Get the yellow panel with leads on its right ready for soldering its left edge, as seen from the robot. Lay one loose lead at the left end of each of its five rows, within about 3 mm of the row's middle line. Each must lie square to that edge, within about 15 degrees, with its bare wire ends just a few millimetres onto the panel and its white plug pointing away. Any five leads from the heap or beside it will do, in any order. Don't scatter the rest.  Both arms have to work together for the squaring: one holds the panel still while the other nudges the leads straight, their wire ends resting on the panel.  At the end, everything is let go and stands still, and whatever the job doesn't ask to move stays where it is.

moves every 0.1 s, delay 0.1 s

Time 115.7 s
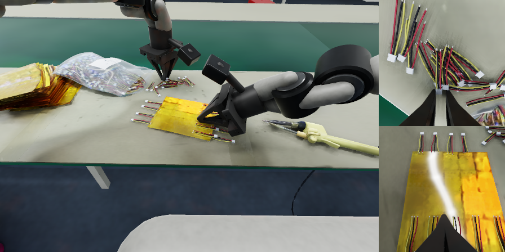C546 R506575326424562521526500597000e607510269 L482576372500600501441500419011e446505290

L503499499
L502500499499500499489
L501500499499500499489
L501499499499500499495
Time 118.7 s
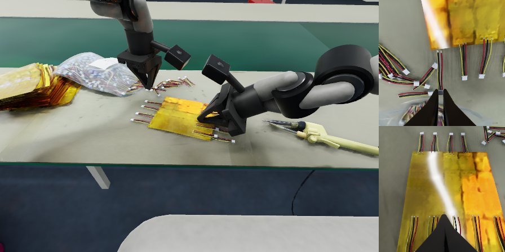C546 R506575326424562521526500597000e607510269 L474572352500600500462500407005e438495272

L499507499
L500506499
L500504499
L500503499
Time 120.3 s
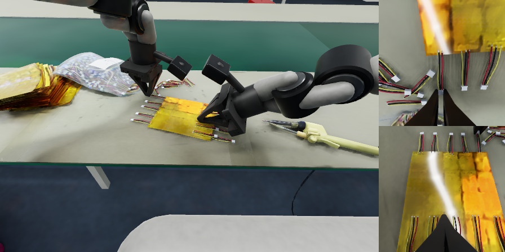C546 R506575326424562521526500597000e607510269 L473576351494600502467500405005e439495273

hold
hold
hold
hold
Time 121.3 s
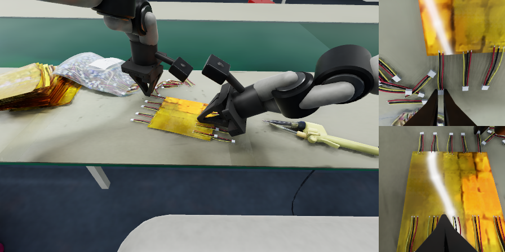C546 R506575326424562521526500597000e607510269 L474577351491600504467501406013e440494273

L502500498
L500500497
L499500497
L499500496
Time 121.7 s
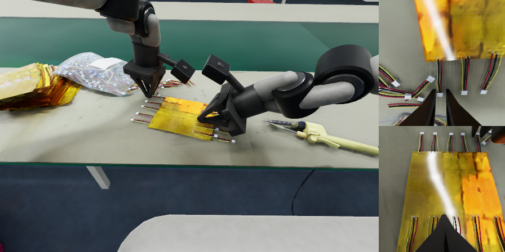C546 R506575326424562521526500597000e607510269 L474577351491600504466501406011e440494273

L499500497
L499500498
hold
hold
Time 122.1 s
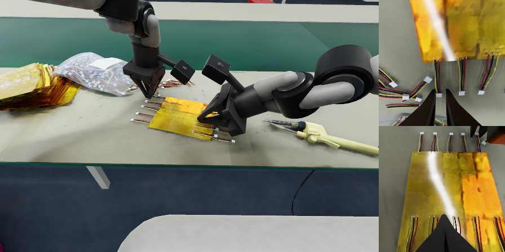C546 R506575326424562521526500597000e607510269 L474577350491600504466501406011e440494273

R499498501 L501500501
R499495501 L502500503
R499491500 L502496504500499500509
R499487500 L502494504499499500509
R501478500 L501490504499499500506
R505472498 L500487504
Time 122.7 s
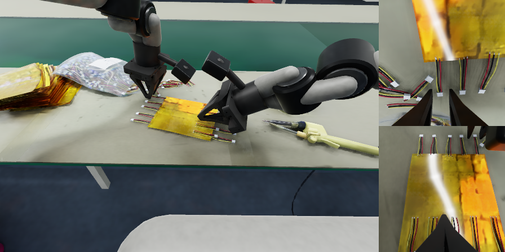C546 R506572326425562520526501596000e607508268 L474575351490599503467500406019e441494273

R504479500e498485485 L500491502
R506482499e498486483 L500482503
R509482497 L498472502
R508484500 L498473504
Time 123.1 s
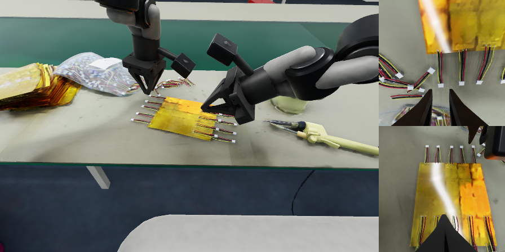C546 R509564325424562520526500597000e607504262 L474570351490599502467499406019e441493272

R505491501 L497483503
R500494498 L497490501
R500494498 L498491501
R500494499e496493493 L497490502
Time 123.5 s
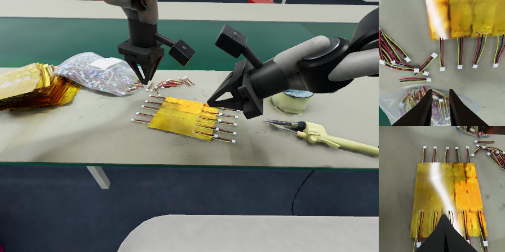C546 R511563326425562521527500596000e607502259 L473566352490599503467499406019e441492271

R501494499e496492493 L498488502
R500495501 L498491501
R499495501 L499494501
R498496501 L500496501
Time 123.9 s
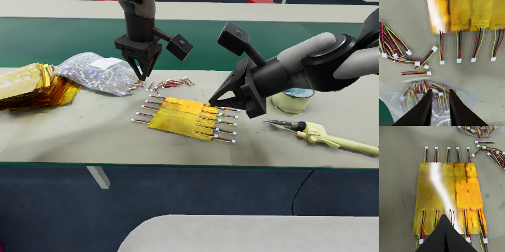C546 R511562325425563521526500596000e606501257 L472564352490599503467499406019e441491270

R499497501 L501497501
R499497501 L501497501
R499497501 L500498501
R499498501 L500498500
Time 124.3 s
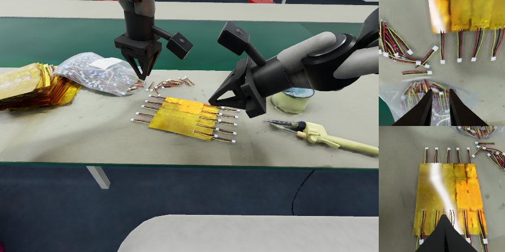C546 R511561325425562521526500596000e606501257 L473563352490599503467500406019e441491270

hold
hold
hold
hold
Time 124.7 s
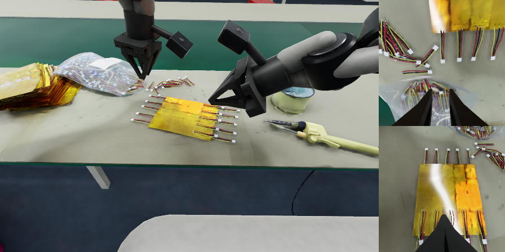C546 R511561325424562521526500596000e606501257 L472563352491600503467500406019e441491270

hold
hold
hold
hold
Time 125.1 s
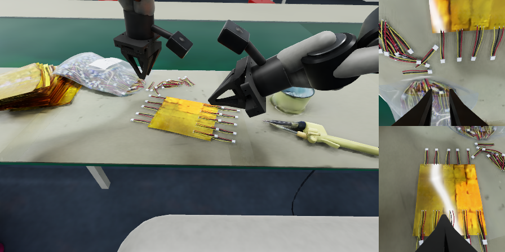C546 R511561325424562521526500596000e606501257 L472563352491600503467500405019e441491270

hold
hold
hold
hold
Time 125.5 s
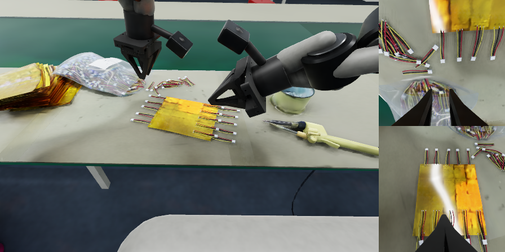C546 R511561325424562521526500596000e606501257 L472563352491600503467500405019e441491270

done
